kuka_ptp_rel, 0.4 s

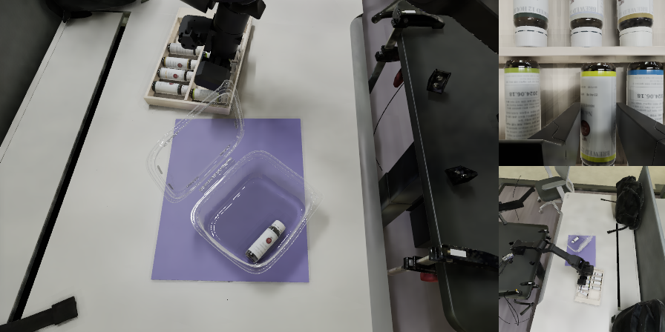R joints -16 154 127 -44 -3 -9, 560 -150 29, 33 -3 -94, -11 -99 0, 22. Camera 437 349 577, 5 -45 -89, -100 -7 -2

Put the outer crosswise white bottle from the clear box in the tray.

PTP_REL {A1 -0.88, A2 0.64, A3 0.88, A4 -0.30, A5 -0.25, A6 -0.77}
GRIP(17.1)
